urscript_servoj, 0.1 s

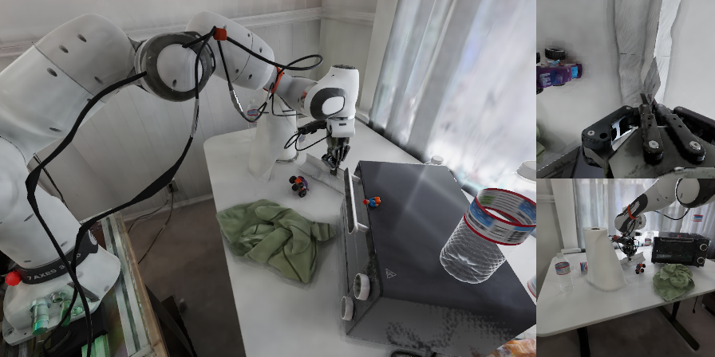R joints 4 63 -13 -62 10 123 78, 761 -61 43, -2 -4 -100, 100 9 -3, 7. Camera 202 -504 566, 42 67 -62, 81 -58 -7
servoj([0.0709, 1.0962, -0.2315, -1.0756, 0.1676, 2.1454, 1.3649])
rq_move(236)

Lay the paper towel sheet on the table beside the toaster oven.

servoj([0.0389, 1.1819, -0.2052, -0.9546, 0.1988, 2.1305, 1.3654])
rq_move(255)
